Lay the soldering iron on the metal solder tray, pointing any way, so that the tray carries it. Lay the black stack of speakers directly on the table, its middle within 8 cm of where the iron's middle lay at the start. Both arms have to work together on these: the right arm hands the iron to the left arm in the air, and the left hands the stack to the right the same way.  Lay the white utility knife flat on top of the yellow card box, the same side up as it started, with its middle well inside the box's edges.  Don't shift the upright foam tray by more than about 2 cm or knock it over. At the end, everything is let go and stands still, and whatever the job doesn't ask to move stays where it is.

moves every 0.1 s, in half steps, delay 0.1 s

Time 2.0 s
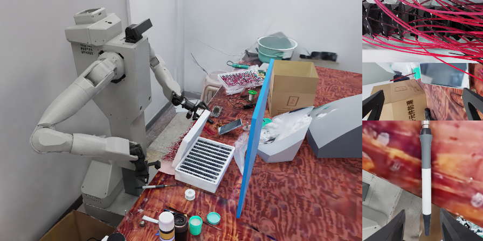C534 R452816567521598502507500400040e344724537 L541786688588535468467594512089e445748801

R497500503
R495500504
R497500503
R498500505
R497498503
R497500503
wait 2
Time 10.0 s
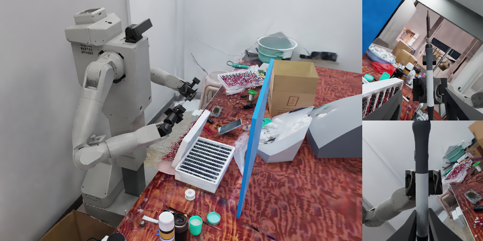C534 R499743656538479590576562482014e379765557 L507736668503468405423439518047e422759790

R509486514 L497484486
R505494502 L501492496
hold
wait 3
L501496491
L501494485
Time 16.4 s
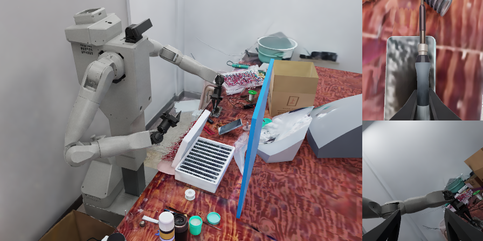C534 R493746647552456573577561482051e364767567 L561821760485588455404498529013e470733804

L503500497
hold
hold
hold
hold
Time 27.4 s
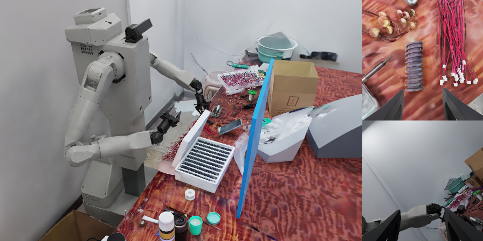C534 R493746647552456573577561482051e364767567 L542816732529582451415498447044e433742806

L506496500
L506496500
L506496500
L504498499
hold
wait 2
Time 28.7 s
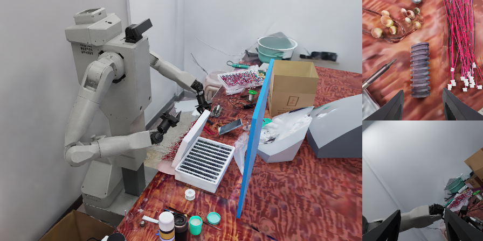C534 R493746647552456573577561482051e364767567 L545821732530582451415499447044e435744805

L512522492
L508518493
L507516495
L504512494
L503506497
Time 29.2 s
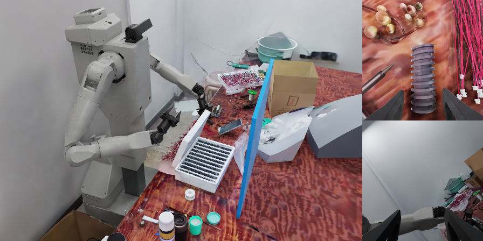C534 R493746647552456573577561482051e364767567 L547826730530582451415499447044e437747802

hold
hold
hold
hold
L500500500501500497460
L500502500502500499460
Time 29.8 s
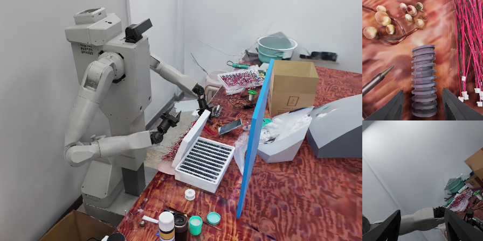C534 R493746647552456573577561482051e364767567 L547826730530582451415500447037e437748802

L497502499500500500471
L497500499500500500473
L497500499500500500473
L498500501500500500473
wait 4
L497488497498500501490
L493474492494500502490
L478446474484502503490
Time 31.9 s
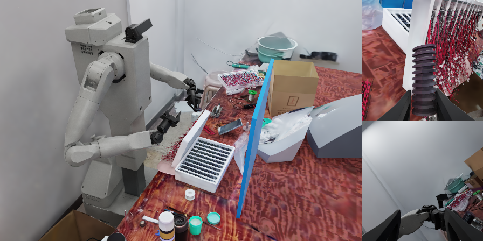C534 R493746647552456573577561482051e364767567 L522782698518533407416457469027e415753795

L436418421450504509490
L435420419448504510490
L437420418448504508490e444544420
L438422416450504507490
L440422413448504508490
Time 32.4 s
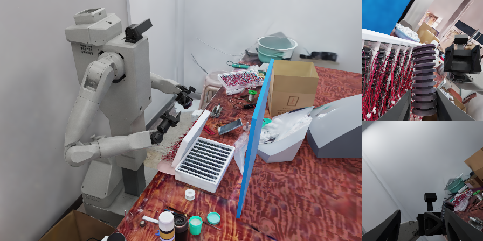C534 R493746647552456573577561482051e364767567 L504762675513488402420439497027e401763778

L447428417453504506490
L457440420460502506490
L476458443473500503490
L491472463485500499490
L502486487495500498490
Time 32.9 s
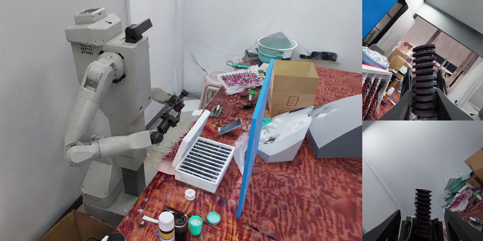C534 R493746647552456573577561482051e364767567 L493750658512461409424437517027e393769763

L505492496
L502496499
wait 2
R504496505
R508494512
R518486526
R525480536
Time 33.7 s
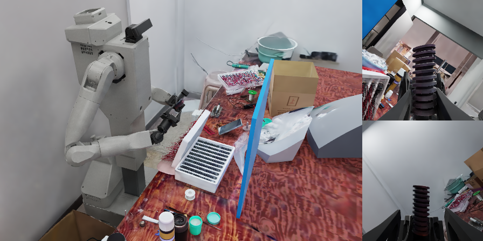C534 R494746648553456573576562482051e365768569 L494749657511459409424438518027e393770761

R526476537
R525476534
R518480527499498498496
R516484522
R514488514
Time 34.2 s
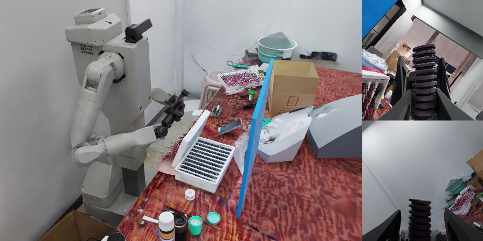C534 R499742655552456573577561482049e371772573 L493749657511459409424438518027e393770761

R511492513
R506496511498500501460
R502498506498500501460
R501502502498500501468
R501502502498500501472
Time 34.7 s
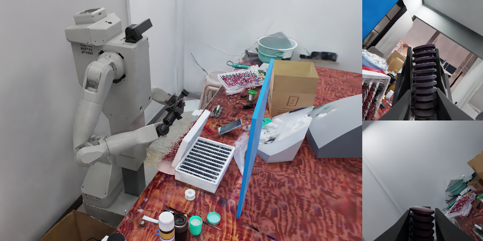C534 R501740657552456573577561482028e373774575 L494749657512460409424438518027e393770761

R501502502498500501473
R501502502498500501473
hold
hold
hold
hold
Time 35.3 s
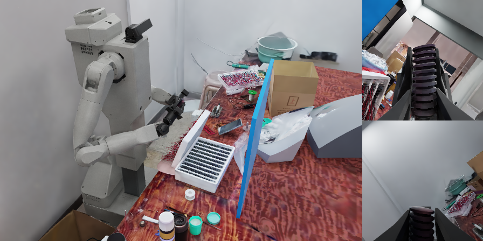C534 R501740658552456573577561482028e373774575 L494749657512459409424438518027e393770761

hold
L500500500500500500517
L499500503500500500517
L499500503500500500515
L501504502
R493500487500502500490 L500508506
R489504476497502503490 L500510513
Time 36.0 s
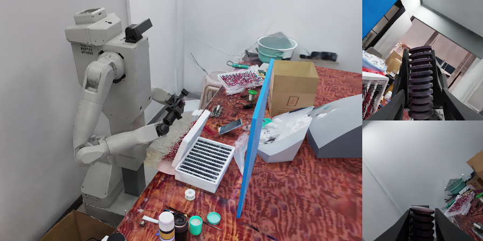C534 R501740658552457573577561481028e371772572 L493748658511459410423439519042e393769762

R477514447489508510490 L499514526
R466524423481512519490 L496522537
R460536412475514524490 L493530547
R469534441481508519490 L494524530
R468534439481510519490 L494524532
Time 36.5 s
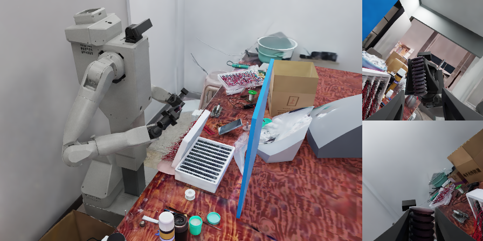C534 R496744642563473573567566466028e362763562 L493751665511459410423440519042e392767765

R476526457486508515490e455454469 L497514522
R472536438480512520490e447436459 L497518529
R471552423474516528490 L496522536
R471542442480510522490 L494518525
R470550445479510524490 L497518516
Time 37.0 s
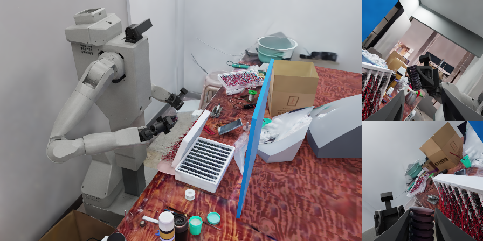C534 R491754624575500567549568445028e350746550 L492754672511459409423439518042e390764769

R473560429474516528490 L496510512
R469570411469520532490 L497508510
R468580416468518535490e472422463 L500508506
R468584422468518535490e481440475 L501506504
R471582423470518534490 L501504504
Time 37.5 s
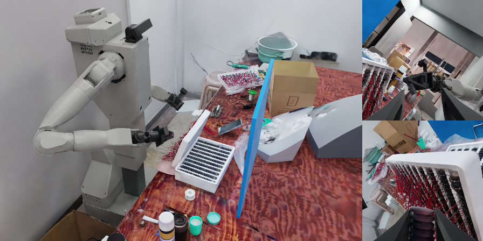C534 R487768605581532550523561424028e344730540 L492755673511459410423439519042e389763770

R473584425472518533490 L499504503
R478584421469518532490 L499504503
R481590417468520530490 L501504502
R484590419470520530490 L501504502
R488590424472518529490
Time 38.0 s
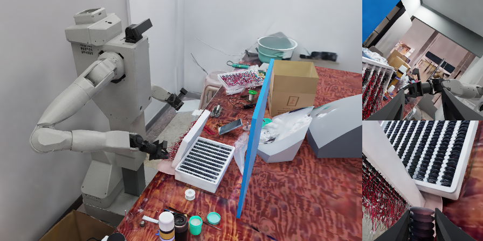C534 R481790585572565522492540409028e343725537 L492755673511459409423439519042e389763770

R496586423471518527490
R502582427472518523490e515564531
R504578433475516519490e517568536
R503566450483514517490
R501558461488512513490 Le495502491
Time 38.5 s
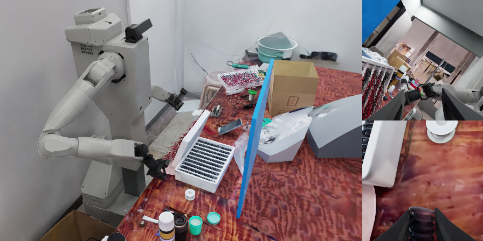C534 R477813567555583494472512405028e347736542 L492756673511459409423439518042e389763770

R506542468490508508490 Le494502489
R505534477492506507490
R503528484494504506490
R503524490497504503490
R502518493
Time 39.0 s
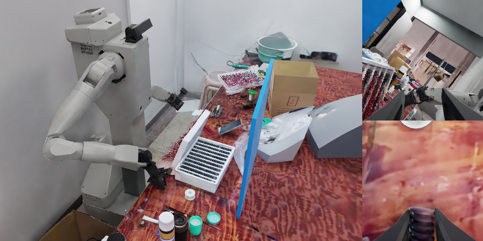C534 R477823561548586484466502406028e350743546 L492755674511459410423439518042e389763769

R502516493498502501490
R501508497498500501517e498512511
R503502501500500500517e498510511
R501502502502500499515
R501500502
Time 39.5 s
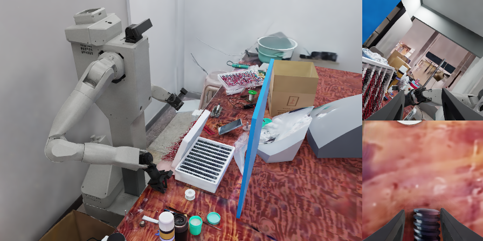C534 R478826560547586482465500406043e351746548 L492755673511459410423439518042e388764769

hold
hold
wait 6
R497490499
R497478497
R491454475499500503500
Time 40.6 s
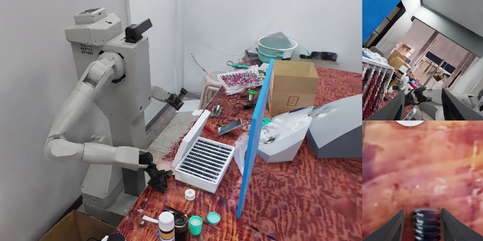C534 R478825560548586483465501406043e350744547 L492755673511459410423439518042e388764769

R484438455499502504500
R476438419498502505500
R468450403498500507500
R461474395500498511500
R459492389500500511500
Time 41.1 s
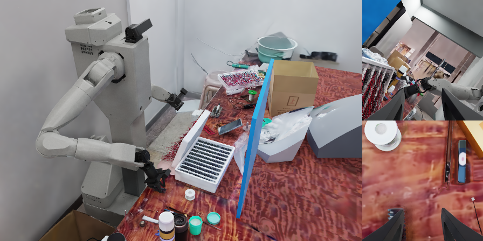C534 R474809541546587484463502407043e348729537 L492755673511459410423439518042e388764769

R462508386499500509496e494438472
R464520387499500509500e498456482
R471530400499502509500
R476536413500502506500
R491526439
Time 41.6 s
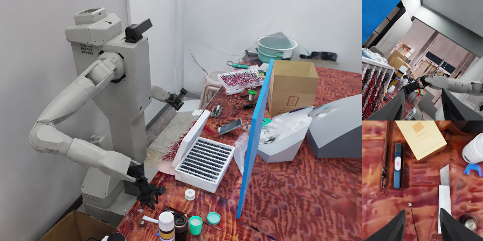C534 R467813518541590484462501407040e347718531 L492755673511459410423439518042e388764769

R501518461
R509506484
R510496492
R507494495
R503496497
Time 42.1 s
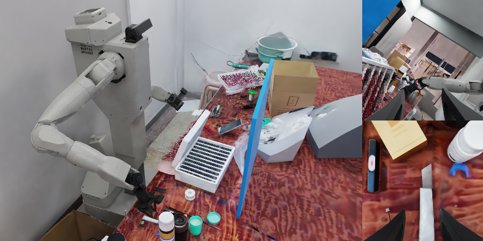C534 R466817511540590484462500407040e349717530 L492755673511459410423439518042e388764769

R503496497
R503496497
R504496499
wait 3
R502504495
R506508492
R511518490
R511528488500502500500
R514530491
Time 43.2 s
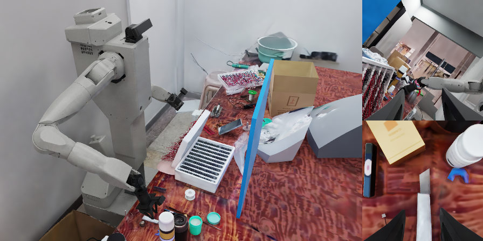C534 R468820509540590483463499407040e351719530 L492755673511459410423439518042e388764769

R513532495
R510528499
R508522499
R507516502
R505516502
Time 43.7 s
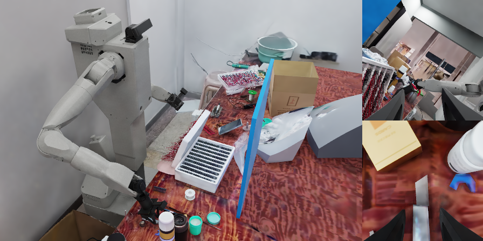C534 R470825508540590483462499407040e353725532 L492755673511459410423439518042e388764769

R503512503
R499506504
R498504505
R498504505
R498504505
R498504505
R497504503
R499504503
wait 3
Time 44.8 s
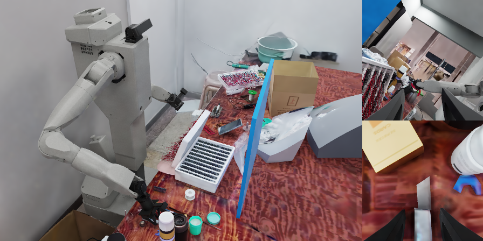C534 R471827508540590483462500408040e354728533 L492755673511459410423439518042e388764769

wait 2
R500500500500500500460
R500500500500500500460
R500500500500500500476
R500498500500500500482
R500500500500500500482
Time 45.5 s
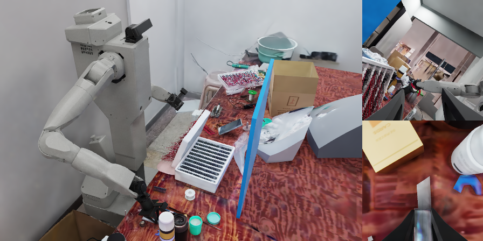C534 R471827508540590483462500408019e354727533 L492755673511459410423439518042e388764769

R500500500500500500482
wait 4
R500490500
R500482500
R511460502
R519446506
R545442514498494501490
R562450518498490501490e536494481
R584458517499486496490e553510481
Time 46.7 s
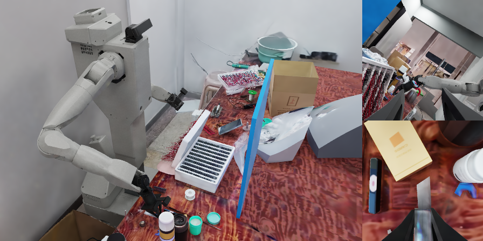C534 R477818512539591485464500407019e356725531 L492755673511459410423439518042e388764769

R598460512499482496490
R609466502497474497490e576526486
R619472494499470496490e590526485
R615488489499462498490e595520481
R613498477499458498490e601516481
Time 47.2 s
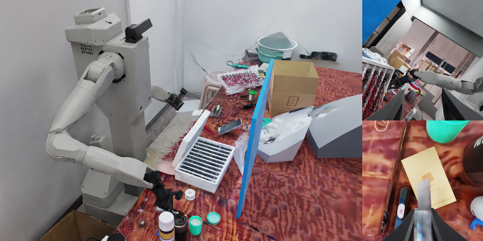C534 R491814514541591491478501403019e367728528 L492755673511459410423439518042e388764769

R599508469499462496490e594514484
R585518465497466497490e586512486
R570524469497472499490e573512489
R553526475497480499490e559510494
R539520480497488499490e545508495
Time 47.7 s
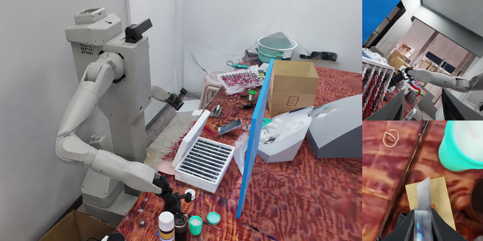C534 R500819511542591498494500400019e376730527 L492755673511459410423439518042e388764769

R529512486499494496490e528504496
R518498491
R508494493
hold
hold
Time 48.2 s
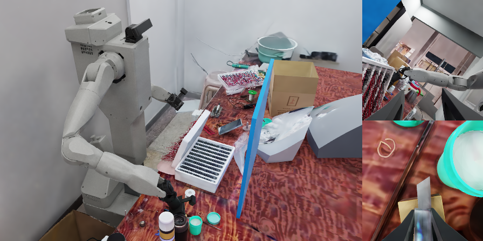C534 R504821510544590498497500400019e381731526 L492755673511459410423439518042e388764769

R499498498500500500520
R500498500500500500520
R500498500500500500517
hold
R498492501
R498482501e500476487
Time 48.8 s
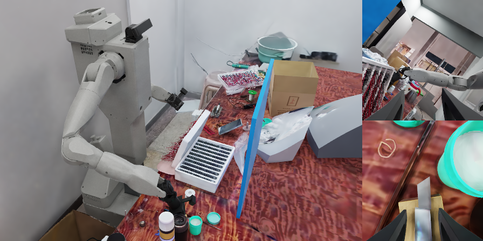C534 R504821510544590499497500400037e381730526 L492755673511459410423439518042e388764769

R496462499e493462481
R498440494
R501426496
R493430505
R485458512
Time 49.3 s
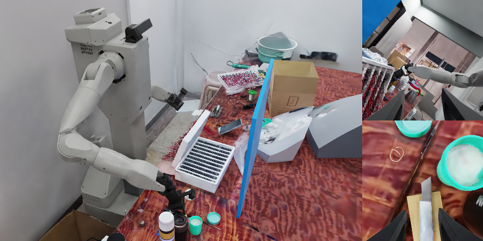C534 R504807511545589499496500400037e378723523 L492755673511459410423439518042e388764769

R482480510
R485498505
R492502503e501486496
Re502488495
R502494495
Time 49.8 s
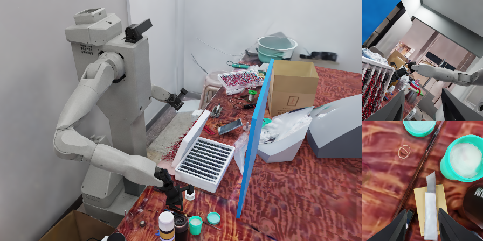C534 R500807514543590499497501400037e376718521 L492755673511459410423439518042e388764769

R507486491
R504490494
hold
hold
hold
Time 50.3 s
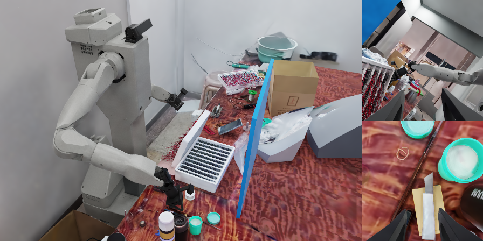C534 R501805513544590499497500400037e377717521 L492755673511459410423439518042e388764769

hold
hold
hold
hold
hold
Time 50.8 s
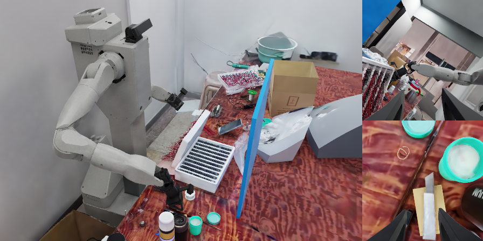C534 R501805513544590499497500400037e377717521 L492755673511459410423439518042e388764769

hold
hold
hold
hold
hold
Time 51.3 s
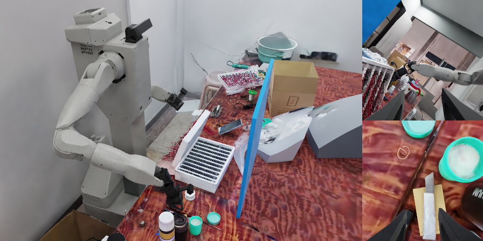C534 R501805513544590499497500400037e377717521 L492755673511459410423439518042e388764769

hold
hold
hold
hold
hold
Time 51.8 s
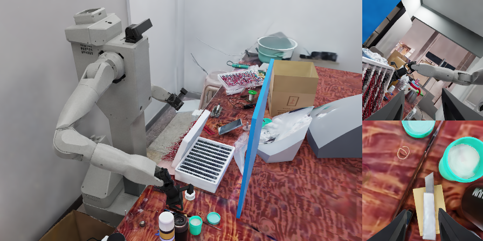C534 R501805513544590499497500400037e377717521 L492755673511459410423439518042e388764769

done
